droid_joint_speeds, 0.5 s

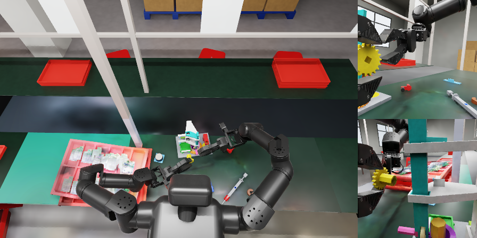R joints -93 -46 118 -74 -125 61 51, 384 -81 178, -30 91 -30, 8 -29 -95, 39. L joints -67 64 -118 -132 -33 20 25, 332 -19 159, 52 -85 -5, -10 0 -100, 57. Camera -89 12 1319, 53 3 -85, 3 -100 -2

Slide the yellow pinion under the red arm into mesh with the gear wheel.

[0.06, 0.15, 0.02, 0.18, -0.01, 0.11, 0.16, 0.62, -0.02, 0.00, -0.03, 0.02, -0.18, 0.02, 0.01, 0.85]
